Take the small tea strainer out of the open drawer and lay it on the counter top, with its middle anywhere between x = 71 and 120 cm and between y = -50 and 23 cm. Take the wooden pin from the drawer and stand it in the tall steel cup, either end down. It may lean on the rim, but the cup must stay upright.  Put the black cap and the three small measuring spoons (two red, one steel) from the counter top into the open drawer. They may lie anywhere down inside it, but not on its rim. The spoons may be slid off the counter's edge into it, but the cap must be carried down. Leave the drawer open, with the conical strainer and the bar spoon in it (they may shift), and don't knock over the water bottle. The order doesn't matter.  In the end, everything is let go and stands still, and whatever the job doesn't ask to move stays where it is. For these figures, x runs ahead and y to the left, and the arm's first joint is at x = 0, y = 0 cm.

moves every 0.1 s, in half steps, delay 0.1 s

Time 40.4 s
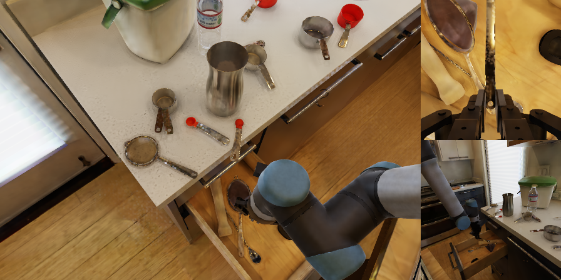C563 R528680284500600500594500465009

R557688422
R553658426
R544618440
R530576459
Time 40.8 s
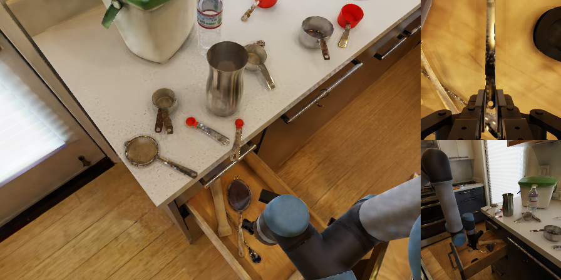C563 R535702275500600500594500465009

R519544475
R511524486
R506514494
R504508496
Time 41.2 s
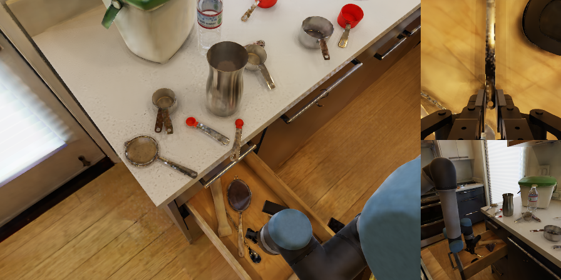C563 R537709272500600500594500465009

hold
hold
R498496502
R498496502
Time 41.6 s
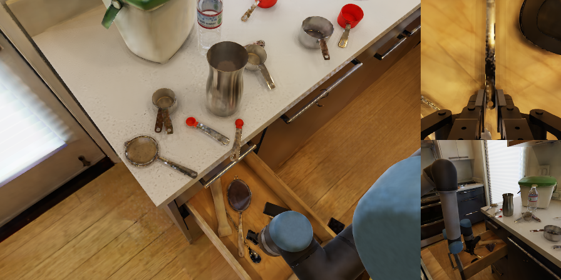C563 R538710271500600500594500465009

R498496502
R498496502
R498496502
R498496502
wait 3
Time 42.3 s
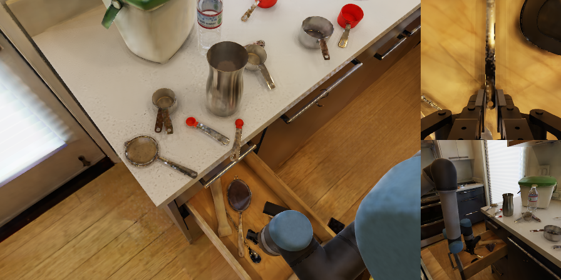C563 R538710271500600500594500465009

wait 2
R500500500498500500518
R500500500498500500518
R500478500500500500518
R500456502500500500518
